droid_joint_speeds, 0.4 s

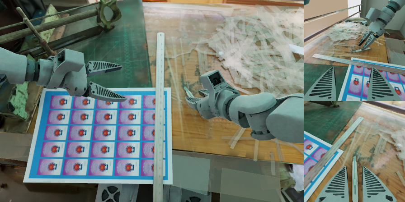R joints 40 -50 -148 -114 105 -8 -17, 549 -123 45, 46 34 -82, 58 -81 -1, 43. L joints 50 59 23 -101 -30 27 -60, 531 120 136, 24 -77 -59, -95 -30 0, 103. Camera 206 -48 802, 38 8 -92, 12 -99 -4

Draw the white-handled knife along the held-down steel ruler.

[-0.06, 0.03, 0.01, 0.04, -0.02, 0.04, 0.01, 0.63, -0.01, -0.04, 0.06, 0.03, 0.02, -0.08, 0.01, 0.14]
